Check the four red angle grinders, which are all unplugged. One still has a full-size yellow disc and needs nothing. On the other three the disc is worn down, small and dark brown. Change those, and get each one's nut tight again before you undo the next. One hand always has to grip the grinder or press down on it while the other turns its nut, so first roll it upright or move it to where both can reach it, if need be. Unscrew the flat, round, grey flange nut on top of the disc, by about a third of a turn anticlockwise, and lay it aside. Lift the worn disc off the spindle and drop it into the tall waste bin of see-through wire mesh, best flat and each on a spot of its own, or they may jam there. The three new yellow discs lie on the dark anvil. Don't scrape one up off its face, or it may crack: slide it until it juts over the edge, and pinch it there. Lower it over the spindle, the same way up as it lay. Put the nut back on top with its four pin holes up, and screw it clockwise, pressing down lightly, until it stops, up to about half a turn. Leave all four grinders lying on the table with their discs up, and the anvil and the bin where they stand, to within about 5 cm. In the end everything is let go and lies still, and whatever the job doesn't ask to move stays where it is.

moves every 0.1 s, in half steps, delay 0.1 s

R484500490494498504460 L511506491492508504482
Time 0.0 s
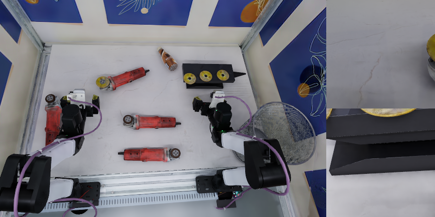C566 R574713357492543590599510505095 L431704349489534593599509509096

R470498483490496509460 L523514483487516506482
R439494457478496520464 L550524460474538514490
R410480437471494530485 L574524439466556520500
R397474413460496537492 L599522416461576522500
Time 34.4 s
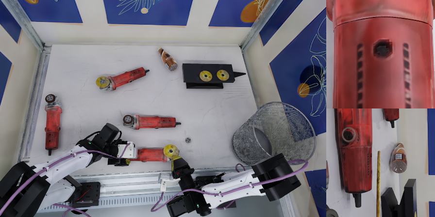C566 R533707284464525590501404527001 L486729288560580500501500400049

R532504507525498483500
R523494508524498487500
R516484508521496488500
R514482507522496484500
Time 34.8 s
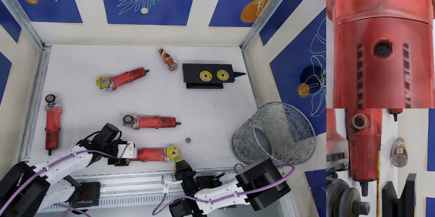C566 R535710284466524591501403526001 L486729288560580500501500400049

R513480506522494484500
R511480506523494483500
R510482508523494483500
R510484508521494482500
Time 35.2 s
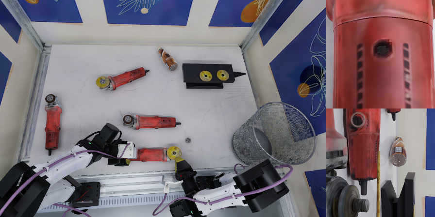C566 R536709284465522591500403523001 L486729288560580500501500400049

R508486507515496486500
R509490505510498489500
R509496505506498489500
R506500502503500492500
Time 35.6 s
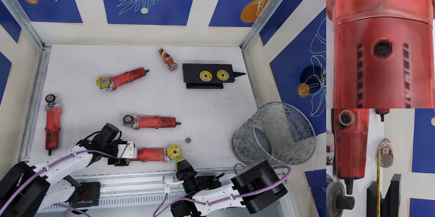C566 R536707285465517592495402517001 L486729288560580500501500400049

R504502501
R504502501
hold
hold
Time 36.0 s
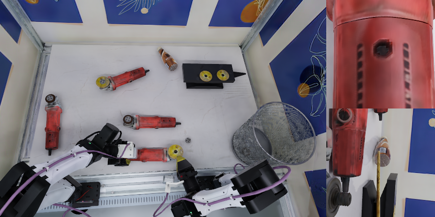C566 R537707285465517592494401516001 L486729288560580500501500400049

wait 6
R503504499
R503506499
R503512497
R503516497
R503520497
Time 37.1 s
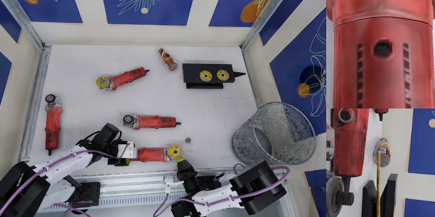C566 R537708285465517592492402515001 L486729288560580500501500400049

R503520497
R503522499495502507500
R503524499495502509500
R501524498495500509500
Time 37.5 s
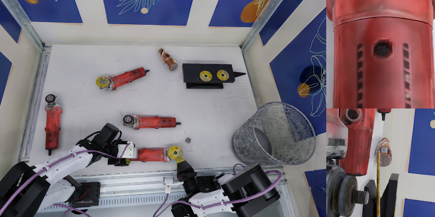C566 R537710284465517592491402515001 L486729288560580500501500400049

R503526499496500505500
R503520499
R503518499497500503500
R503514499
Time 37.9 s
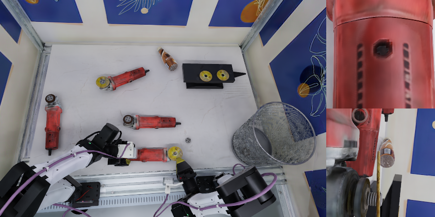C566 R537713284464517592491401515001 L486729288560580500501500400049

R504512501
R504510501
R504510501
R504510501
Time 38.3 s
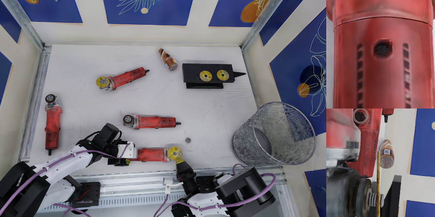C566 R537713284464517592491401514001 L486729288560580500501500400049

R504510501
R504510501
R503510499
R503510499
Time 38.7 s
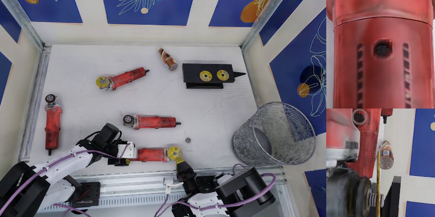C566 R537713284463516592492401514001 L486729288560580500501500400049

R503510499
R503508499
R503508499
R503508499
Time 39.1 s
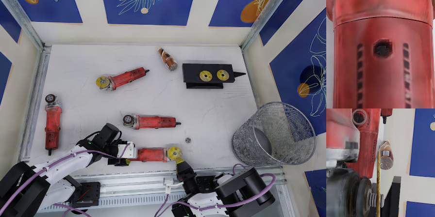C566 R537713284463516592493401514001 L486729288560580500501500400049

R503508499
R503508499
R503508499
R503506499
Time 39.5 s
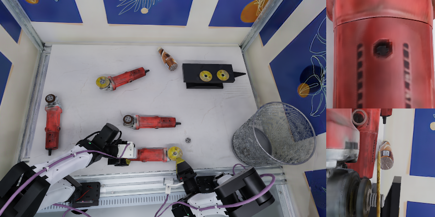C566 R537713284463515592493401514001 L486729288560580500501500400049

R503506499
R503506499
R503506499
R503506499
R503506499
R502506501
R506504502
R509502505496504501500
R509502505
R509502505
R504502508496506501500
R501502509495510502500
R499502504495506502500
R495502496495502502500
R496494494501496503500
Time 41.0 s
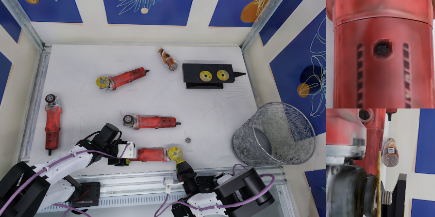C566 R538714284464518592494402516001 L486729288560580500501500400049

R502494494501494503500
R501496498502496501500
R497496503503500499500
R497496503
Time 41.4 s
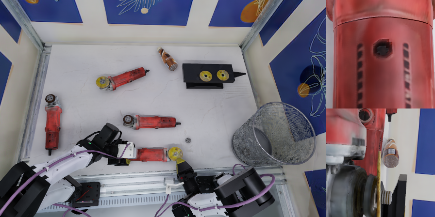C566 R538714284464518592494402517001 L486729288560580500500501400049

R497496503
R497496503
R497496503
R497496503
R497496503
R497496503
R496498501
